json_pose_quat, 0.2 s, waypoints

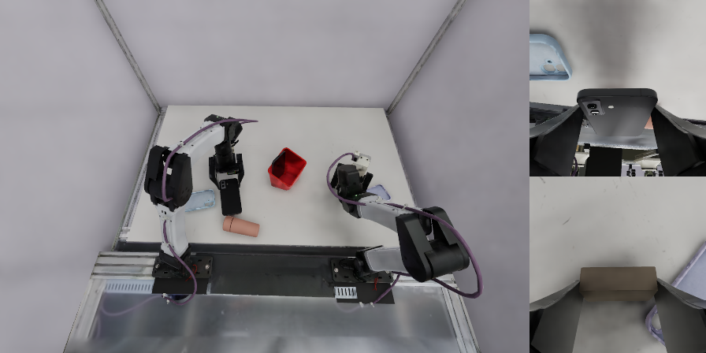R 325 -301 44, 76 -37 -53, -41 -91 4, 74. L 290 165 78, -17 1 -99, 18 -98 -4, 71. Camera -114 16 848, 49 2 -87, 2 -100 -1
{"right": {"position": [0.325, -0.301, 0.044], "rotation": [0.119, 0.858, -0.173, 0.469], "gripper": 0.074}, "left": {"position": [0.290, 0.165, 0.078], "rotation": [0.012, -0.992, -0.094, 0.084], "gripper": 0.071}}

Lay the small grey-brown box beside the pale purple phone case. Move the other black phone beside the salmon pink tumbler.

{"right": {"position": [0.377, -0.332, 0.070], "rotation": [0.087, 0.786, -0.105, 0.603], "gripper": 0.033}, "left": {"position": [0.275, 0.132, 0.083], "rotation": [-0.021, -0.947, -0.312, 0.067], "gripper": 0.030}}
